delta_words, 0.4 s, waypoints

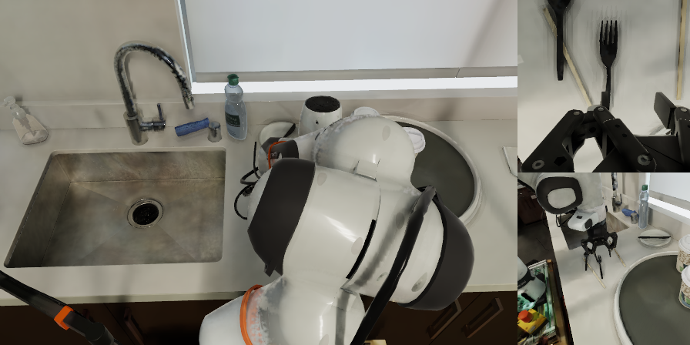R 130 845 617, 1 100 1, 22 -2 97, 54. Camera 913, 0 76 65, 100 0 0

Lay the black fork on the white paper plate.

R left 10 down 3 near 21 tipnear 1 tipleft 1 open 1
